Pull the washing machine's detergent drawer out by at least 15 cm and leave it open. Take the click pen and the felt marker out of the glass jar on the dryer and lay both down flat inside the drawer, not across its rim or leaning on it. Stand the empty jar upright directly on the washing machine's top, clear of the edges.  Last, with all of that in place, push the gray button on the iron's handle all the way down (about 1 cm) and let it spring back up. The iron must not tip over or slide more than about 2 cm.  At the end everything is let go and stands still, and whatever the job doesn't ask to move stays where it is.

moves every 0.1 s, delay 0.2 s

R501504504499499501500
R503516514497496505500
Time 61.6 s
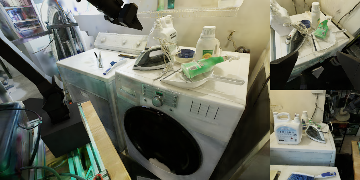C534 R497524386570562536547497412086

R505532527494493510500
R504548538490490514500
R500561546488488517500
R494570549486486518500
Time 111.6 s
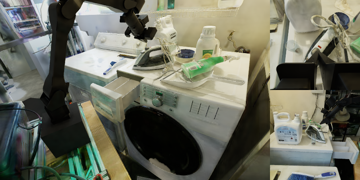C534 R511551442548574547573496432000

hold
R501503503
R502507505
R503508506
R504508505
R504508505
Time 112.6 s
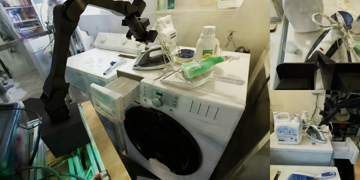C534 R512556445547574548574497432000

R499506500
R499506500
R500505501
R500506500
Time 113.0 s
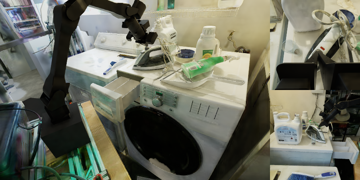C534 R512558445547574548574497432000

R499506500
R499508500
R499509499
R499508499
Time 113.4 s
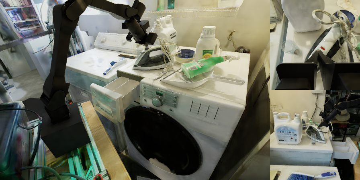C534 R512558445548573548574497432000

R499509500
R499508500
R499507500
R500506499
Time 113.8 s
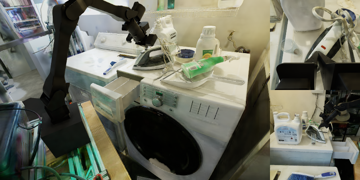C534 R512560445548573548573497432000

R500506499
R500505499
R499505499
R499505500
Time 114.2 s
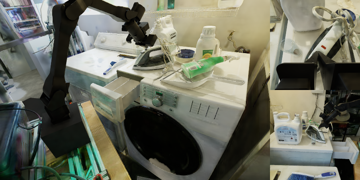C534 R512560446548573549573497432000

R500504499
R500504499
R500504499
R499505500
R499504500
R500504499
R500504499
R500504499
R499504500
R500504499
R500498499499499501514
R500492498499499501510
R500488499499500500508
R499487500
R500486499
R500485499
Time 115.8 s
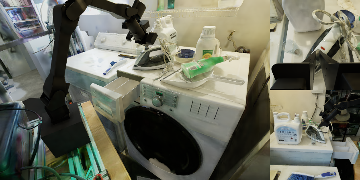C534 R512557445547574548574496433008

R501485499
R498486497501500500540
R495486494501500500540
R494487492500500500540
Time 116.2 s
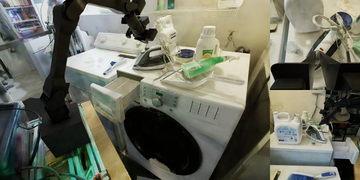C534 R512553445547574547574496432015

R493487492500500500540
R493487493500500500528
R493487493500500500509
R495488493
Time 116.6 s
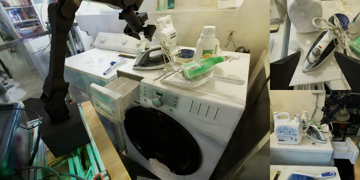C534 R509547442547574547574497432088

R498492496
R500496498
hold
hold
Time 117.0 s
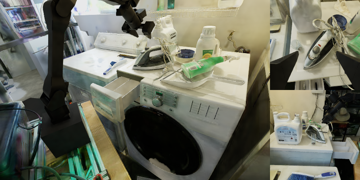C534 R508544440547574547574497432086

hold
hold
hold
hold
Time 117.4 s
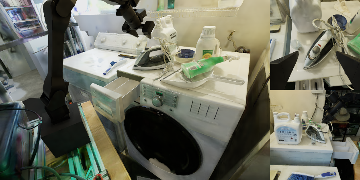C534 R508544440547574547574497432086

hold
hold
hold
hold
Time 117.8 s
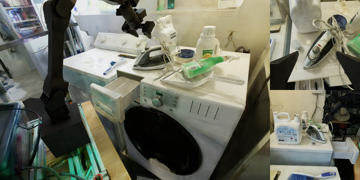C534 R508544440547574548574497432086

hold
hold
hold
hold
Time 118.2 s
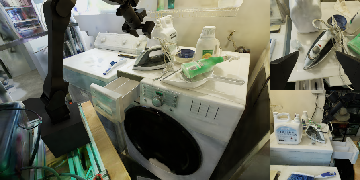C534 R508544440547574548574497432086

done
